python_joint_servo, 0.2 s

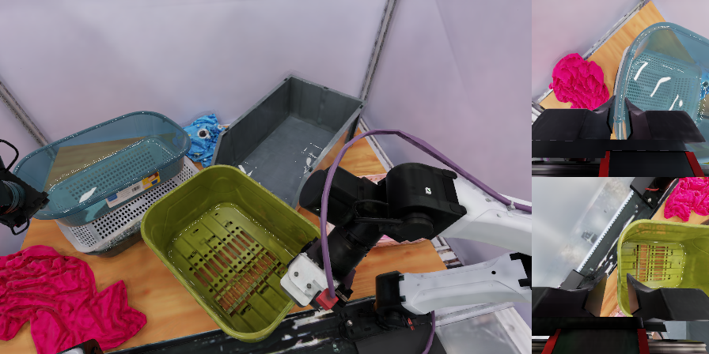R joints 65 54 62 -69 -32 -56, 26 -101 222, -30 61 -73, 80 58 16, 40. L joints 11 68 65 -42 -16 -30, 309 396 226, 62 40 -67, 67 -71 19, 17. Camera -121 -3 717, 63 -14 -76, -21 -98 0
right.servo_j([1.130, 0.935, 1.090, -1.199, -0.551, -0.976])
right.gripper.move(0.040)
left.servo_j([0.189, 1.184, 1.139, -0.727, -0.283, -0.525])
left.gripper.move(0.017)

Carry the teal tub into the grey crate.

right.servo_j([1.137, 0.933, 1.104, -1.197, -0.532, -0.981])
left.servo_j([0.204, 1.186, 1.222, -0.745, -0.244, -0.544])
left.gripper.move(0.000)
